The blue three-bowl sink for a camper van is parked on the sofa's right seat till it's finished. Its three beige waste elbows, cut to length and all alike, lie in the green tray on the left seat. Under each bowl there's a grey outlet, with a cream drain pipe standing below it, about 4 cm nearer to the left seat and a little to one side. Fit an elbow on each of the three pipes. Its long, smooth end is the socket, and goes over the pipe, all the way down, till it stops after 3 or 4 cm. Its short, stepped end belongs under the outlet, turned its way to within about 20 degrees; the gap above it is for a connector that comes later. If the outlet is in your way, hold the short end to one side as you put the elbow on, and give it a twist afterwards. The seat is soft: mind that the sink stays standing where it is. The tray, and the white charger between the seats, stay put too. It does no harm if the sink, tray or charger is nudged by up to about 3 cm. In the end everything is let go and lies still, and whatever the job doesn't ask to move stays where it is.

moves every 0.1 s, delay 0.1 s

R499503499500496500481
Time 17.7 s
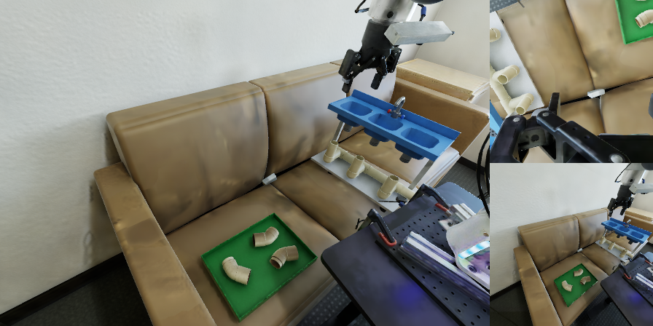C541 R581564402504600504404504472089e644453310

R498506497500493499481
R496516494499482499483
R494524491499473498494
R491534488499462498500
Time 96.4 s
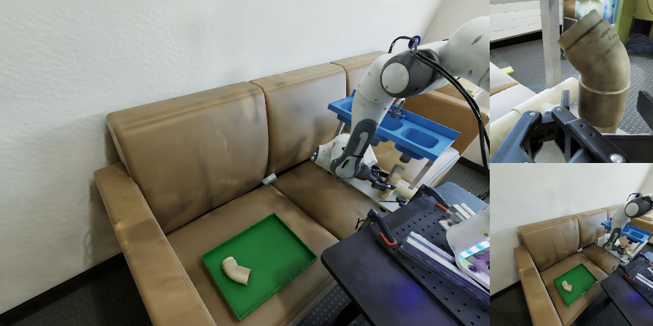C541 R668668425595523480481497402071e610541393

R448489492495499500500
R441489483489498504500
R438490477483497507500
R436493468475495513500
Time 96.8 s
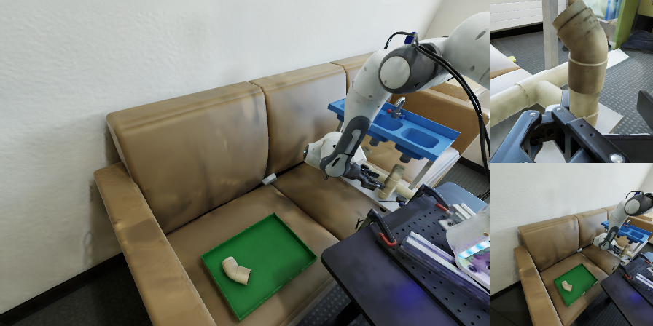C541 R652668423595527483485489402071e606538391

R437493460470493516500
R437494455466491519500
R437496452464489522500
R437499451463487524500
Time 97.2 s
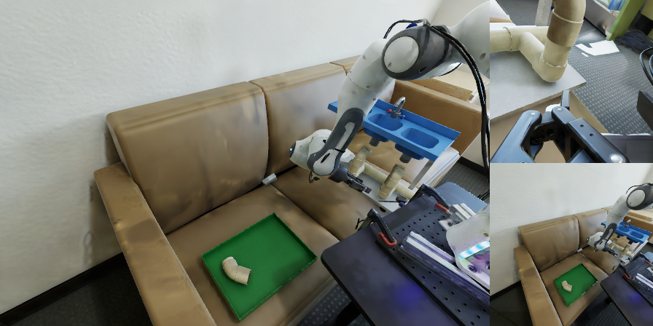C541 R631667413591538483500459409071e603531390

R438500451463486525500
R439501451464484525500
R439501452465482525500
R439502453466480525500
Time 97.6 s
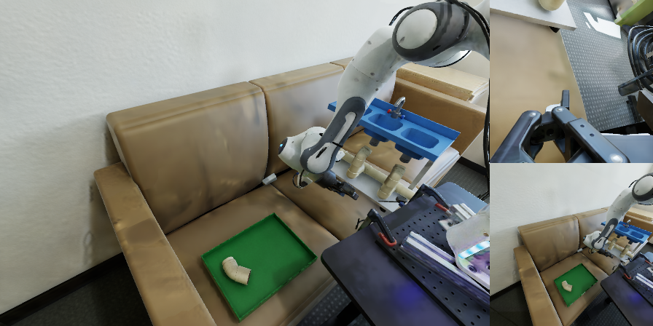C541 R611669399582554482529434431071e604524390

R439502454467478525500
R439502455469476524500
R439503457470474525500e500492498
R439504458472471525500e498495498
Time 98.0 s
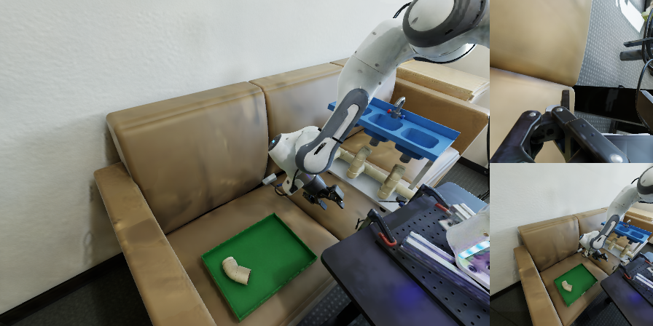C541 R593669387572567480556428458071e605520390

R439504459474470525500
R438504459476468524500
R438505460477467524500
R438507460479466524500
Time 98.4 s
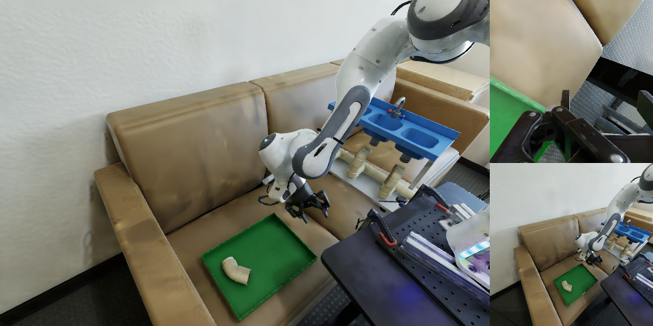C541 R570669372557580482582443501071e603519388

R437509459479465524500
R436512458481464524500
R435513457482464524500
R434514457484463523500
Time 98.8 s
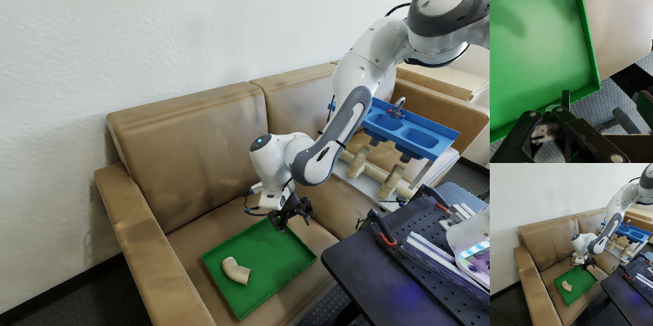C541 R551669360541590484586468540071e601520387

R434515456486462523500e479525490
R432515457489461522500e474525486
R430516458491460522500
R432516461494462520500
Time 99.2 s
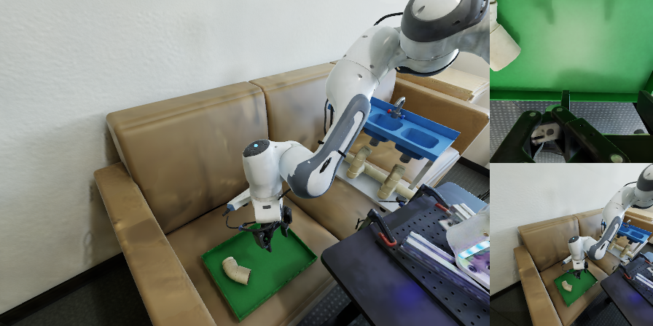C541 R534670349525595485572492569071e597523386

R436517463495464519500
R446517470497470516500
R454518476498474513500
R466517484499481509500
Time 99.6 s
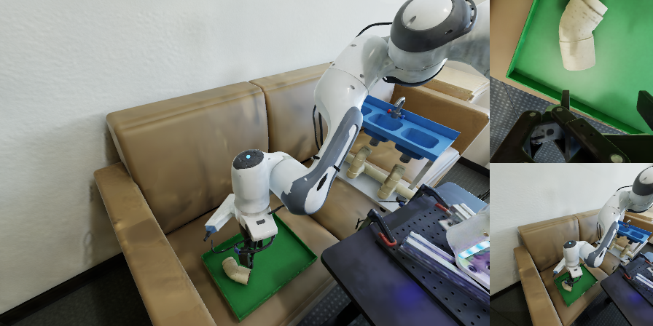C541 R515670336510599487540508591071e590528381

R474516489499487506500
R484515495499492503500
R490515498499495502500
R493514500e493511494
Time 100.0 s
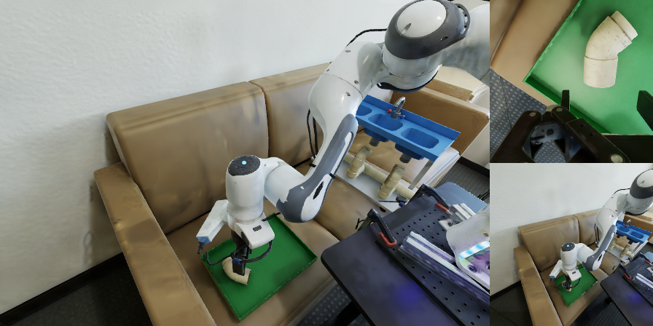C541 R510671334506599487530510595071e588530379

R495514499e493510494
R496514500
R497514500
R498513500
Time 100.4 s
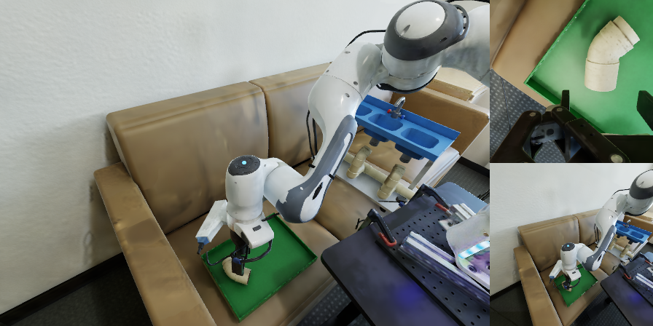C541 R509671334505599487529511595071e588531379

R498509499
R498505499
hold
hold
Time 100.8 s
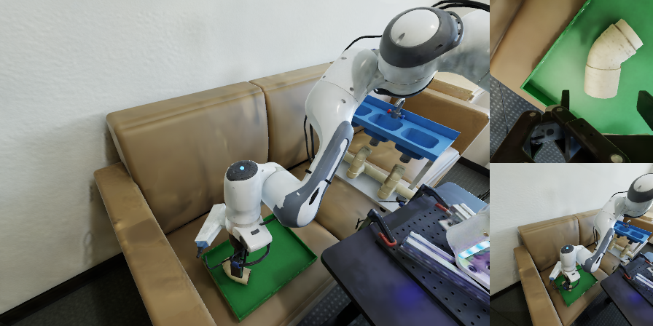C541 R509675334505599487528511595071e587533378

R501498500
R502498500
R502498500
R502498500
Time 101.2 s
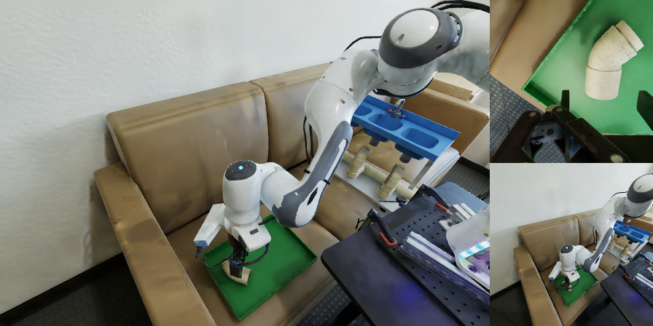C541 R508675334505599487529511595071e586533378

R502498500
R502498500
R502498500
R502498500
R502503500500500498500
R503507500
R504520501499500495500
R504532502499500492500
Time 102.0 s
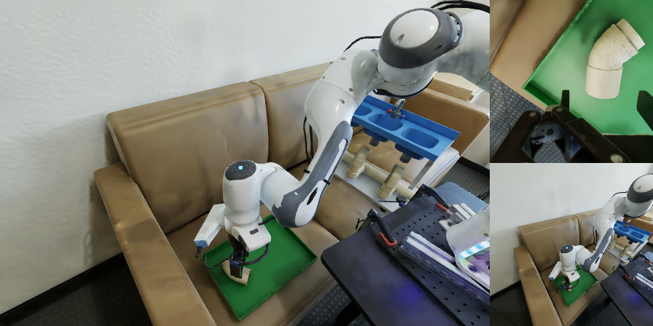C541 R509675334506599486529511595071e586534377

R503541501498500491500
R502546499499500492500
R501545497499501494500e485535479
R502541496500501495500e486530479
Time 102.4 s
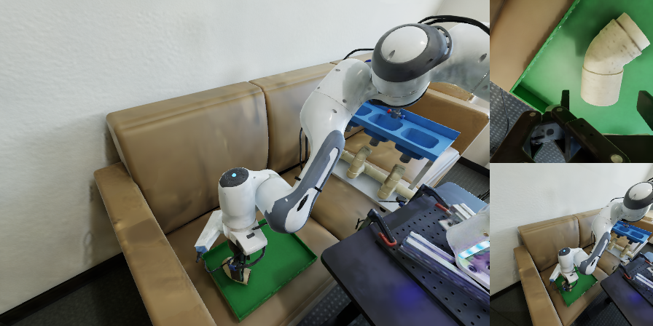C541 R511683334512598484530511595071e584540375

R500532497
R496523498
R496516498
R497512499
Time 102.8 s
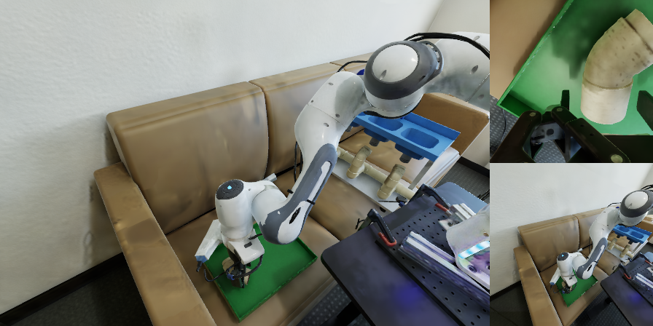C541 R512691333516598485530510595071e581545371

R498510500
R498508499
R498508499
R499507498
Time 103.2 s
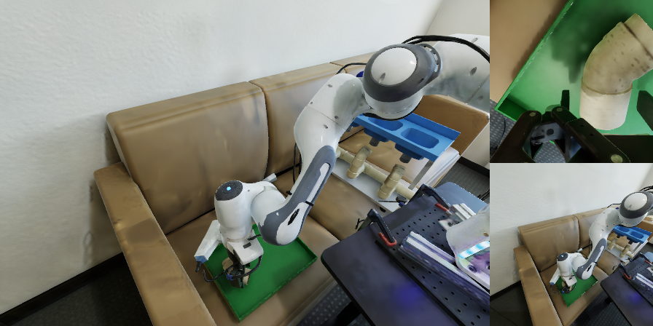C541 R511692334516598485530510595071e581546371

R499505498
R499503498
hold
hold
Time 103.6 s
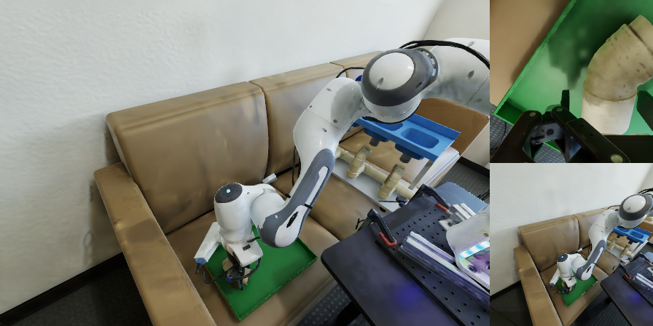C541 R511694333516598485531510595071e581548370

hold
hold
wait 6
R501499500500500500460
R501499501500500500460
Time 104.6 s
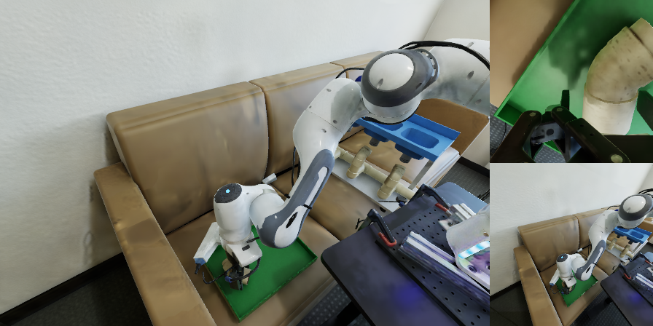C541 R511694333516598485531510595070e581548370

R501499501500500500460
R501499501500500500460
R501499501500500500460
R502499501500500500460
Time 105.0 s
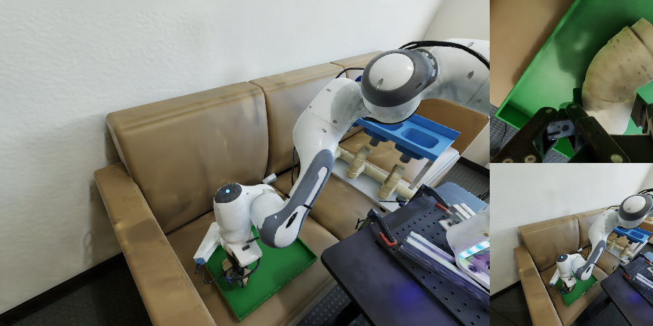C541 R511694333516598485531510595050e581548370

R502499501500500500460
R502499501
R502499501
R502499501
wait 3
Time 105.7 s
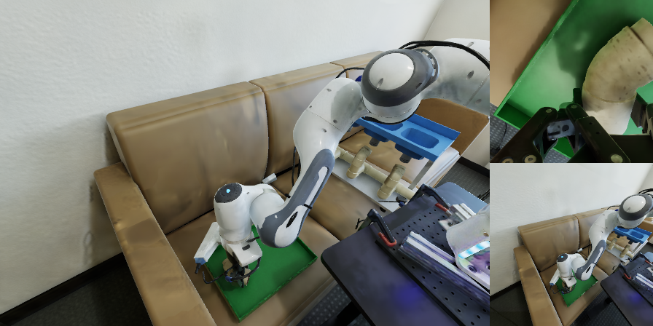C541 R511694333516598484531510595050e581548370

hold
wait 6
R498496500
R498492500
R498480502
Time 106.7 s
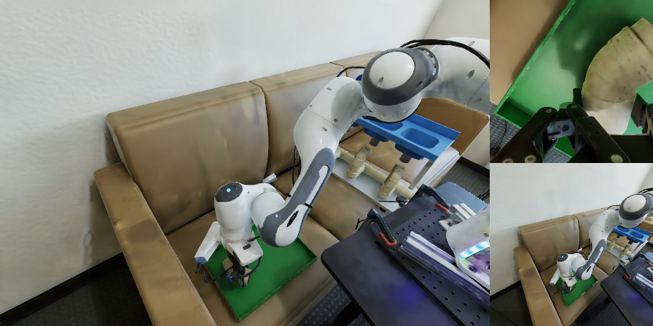C541 R511693333516598484531510595050e581546371

R498469503
R504461511502504497490e502462508
R512457519503507494490e504456509
R525461532507514489490
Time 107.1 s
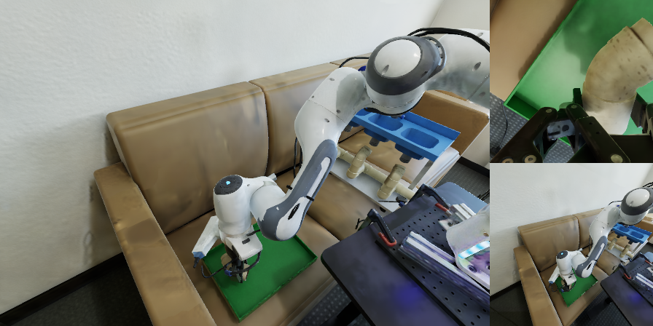C541 R509685335514598485532510594050e582540372

R537467543511518486490
R549476554515523482490
R556482560518527481490
R559485563520529481490
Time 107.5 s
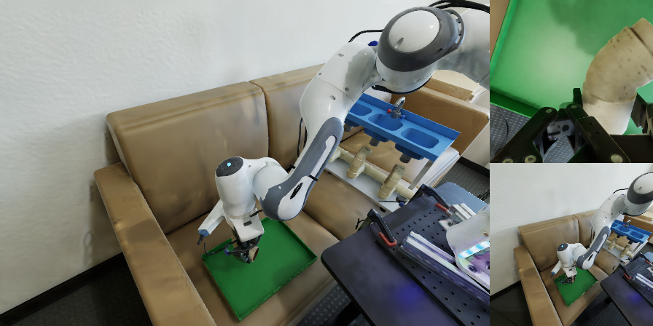C541 R520678350525596493550493587050e584530375

R558485564522530481490
R557484563523529482490
R556483562525529483490
R554482560526528485490
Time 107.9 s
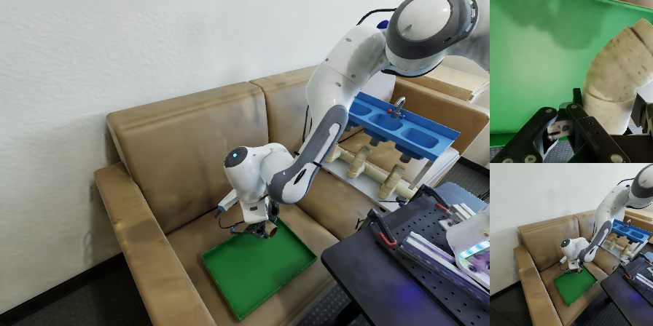C541 R537675371541591504568466565050e585523376

R553482559528528485490
R552481558529526486490
R550480557531525487490
R549480556532524489490
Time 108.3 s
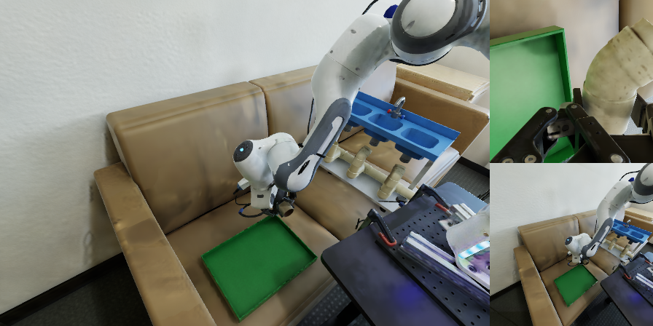C541 R554672391555582515576443532050e586519376

R548479555533523489490
R548479556534522490490e488496485
R546480556535521491490
R544480557537519492490
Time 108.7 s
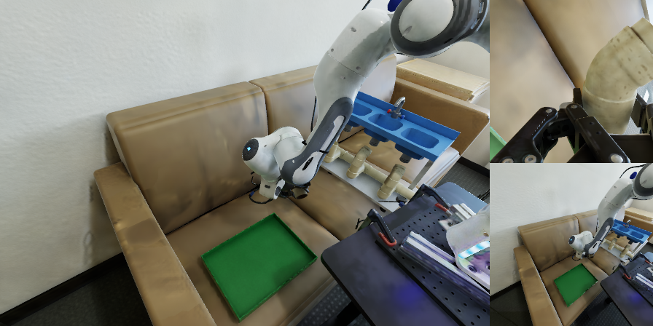C541 R569667407565572524574433499050e585517374

R542481556537518493490
R541482556538516494490
R540484558539514495490
R540487558540512495490
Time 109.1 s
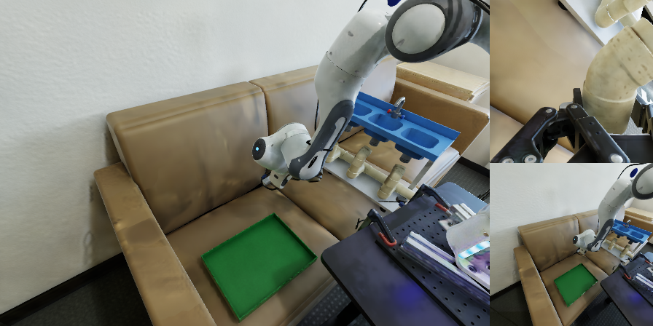C541 R587661426576556534565437457050e583518372

R539490558541510496490
R539492558542509496490
R537493558542507497490
R534494555540505497490
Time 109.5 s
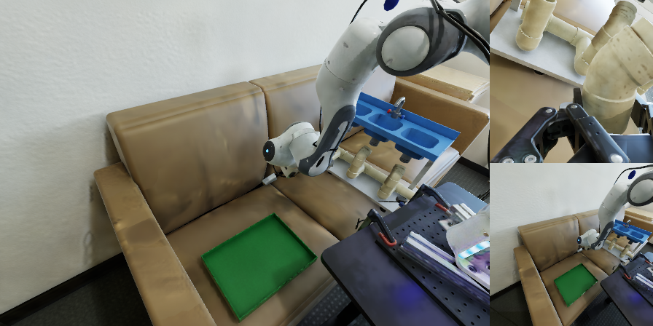C541 R600656441581541541557455431050e582522372

R530495553538503497490
R522497545533501498490
R516498538529500498490
R507500528523499498490
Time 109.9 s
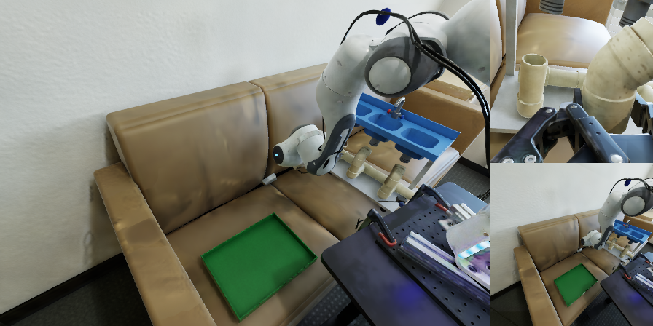C541 R614653456585525547552483416050e582530373

R500500520517498497490
R494501513512497497490
R491502508508497497490
R490502505506497497490
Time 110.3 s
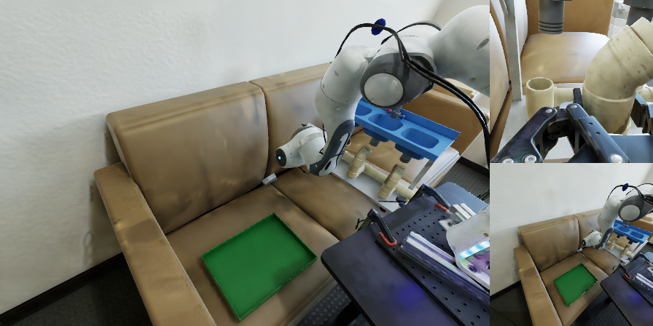C541 R617653460585520549551492414050e582534373

R490502504505497497490
R491502504505498498490
R491502504505498498490
R492502503503498498490
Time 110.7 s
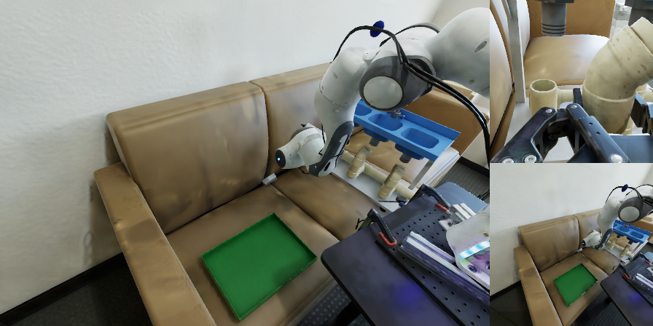C541 R616653461585518550552494415050e582536373

R495503501502499498490
R497503500
hold
hold
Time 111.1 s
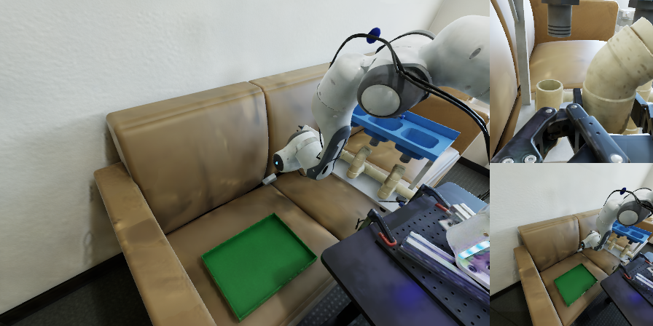C541 R614654461584515552553495415050e581539372

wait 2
R502499499
R502499499
R502499499
R502499499
R501499499
hold
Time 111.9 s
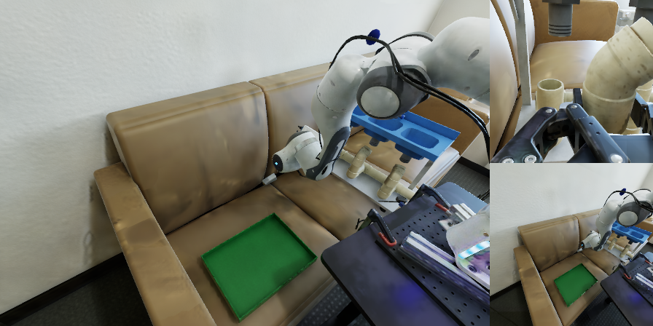C541 R614654462584515552553495415050e581539372

hold
R500498499
hold
hold
